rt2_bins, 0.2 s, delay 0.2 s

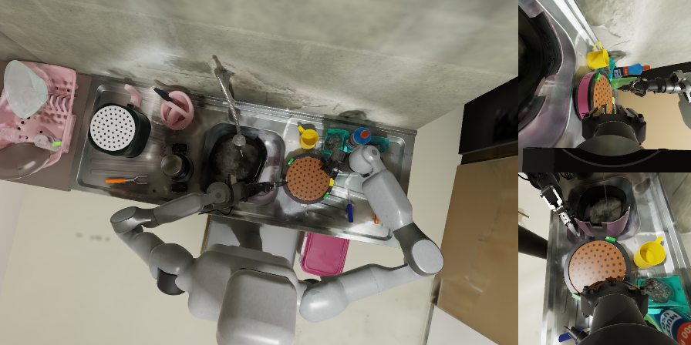R 444 -224 109, -9 30 -95, 99 -7 -12, 0. L 355 -83 126, 38 -87 -32, 1 -34 94, 25. Camera 263 3 1490, 8 2 -100, 20 -98 0

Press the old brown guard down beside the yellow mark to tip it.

0 119 119 124 124 110 97 255 133 115 124 129 128 128 181
